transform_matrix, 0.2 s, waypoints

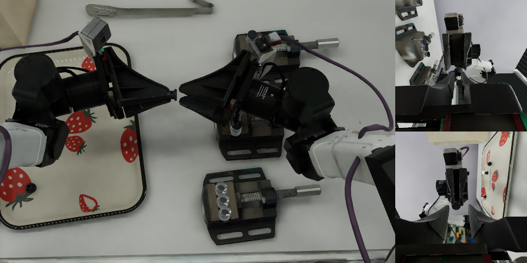R 333 7 170, 41 91 -4, -3 -3 -100, 40. L 331 49 176, 28 -96 -1, 2 0 100, 10. Camera -5 5 857, 37 -2 -93, -1 -100 2
right matrix: 0.910 -0.030 0.414 0.333 -0.415 -0.027 0.909 0.007 -0.016 -0.999 -0.037 0.170; gripper: 0.040
left matrix: 0.960 0.022 0.278 0.331 0.279 0.000 -0.960 0.049 -0.021 1.000 -0.006 0.176; gripper: 0.010

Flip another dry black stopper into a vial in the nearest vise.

right matrix: 0.910 -0.023 0.413 0.332 -0.414 -0.008 0.910 0.010 -0.018 -1.000 -0.017 0.173
left matrix: 0.963 0.016 0.269 0.330 0.269 0.001 -0.963 0.049 -0.015 1.000 -0.003 0.175; gripper: 0.000
